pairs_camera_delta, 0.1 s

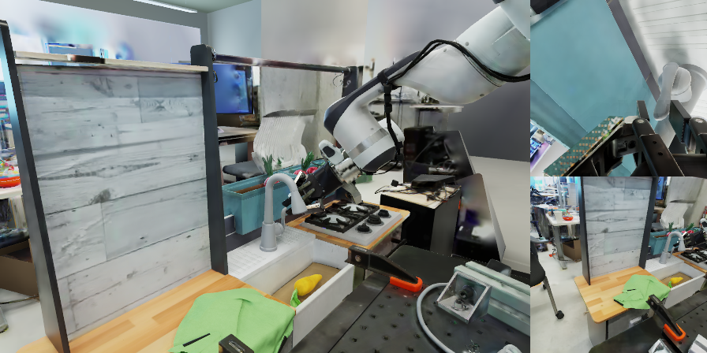R 67 86 897, -74 59 31, 29 70 -65, 24. Camera 409, 0 -97 -24

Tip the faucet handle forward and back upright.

position x=-9 y=-2 z=+5 rotation rx=-1.7 ry=+0.1 rz=+0.0 grip=+1
